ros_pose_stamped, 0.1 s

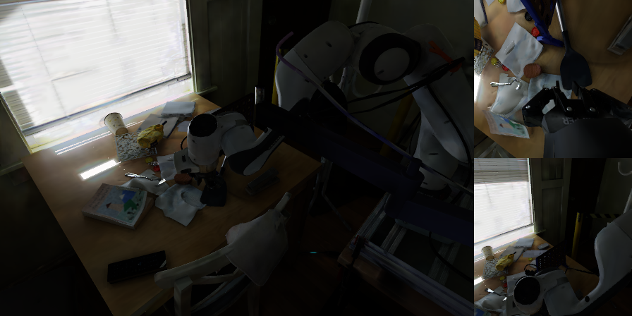R 552 426 71, 30 -20 -93, -93 -29 -23, 38. Camera -19 880 784, 52 -57 -63, -73 -68 1
pose: {position: {x: 0.5519, y: 0.4259, z: 0.0715}, orientation: {x: -0.781, y: 0.597, z: -0.181, w: 0.011}}
gripper: {position: 0.0377}

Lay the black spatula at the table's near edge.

pose: {position: {x: 0.5482, y: 0.3738, z: 0.0832}, orientation: {x: -0.812, y: 0.553, z: -0.189, w: 0.001}}
gripper: {position: 0.0369}
